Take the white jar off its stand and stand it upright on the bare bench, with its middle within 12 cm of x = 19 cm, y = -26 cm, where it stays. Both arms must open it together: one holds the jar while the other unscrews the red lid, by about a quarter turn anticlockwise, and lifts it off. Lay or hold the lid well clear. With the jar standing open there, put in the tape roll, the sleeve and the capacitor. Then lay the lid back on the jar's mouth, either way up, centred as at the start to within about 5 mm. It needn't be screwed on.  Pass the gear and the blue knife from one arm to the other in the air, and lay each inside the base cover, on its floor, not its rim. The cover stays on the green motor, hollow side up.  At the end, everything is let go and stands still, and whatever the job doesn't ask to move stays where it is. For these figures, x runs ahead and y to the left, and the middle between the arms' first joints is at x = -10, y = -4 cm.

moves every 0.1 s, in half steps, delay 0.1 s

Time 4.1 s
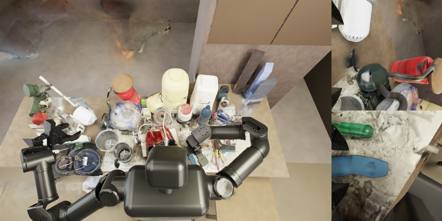C561 R542806327499600500414499449055e613706321 L368757358541559570587497452095e380738243

R500504498500500498466
R500500502500500500474
R500500502500500500481
R500500502500500500481
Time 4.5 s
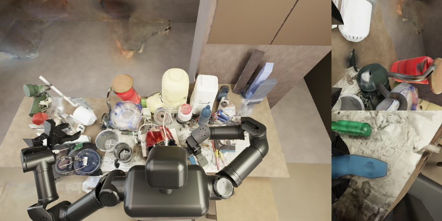C561 R542807327500600500414500449040e613707321 L368757358541559570587497452095e380738243

R500500500500500500481
R500488500
R500476500
R500468502
R500468502
R498468502
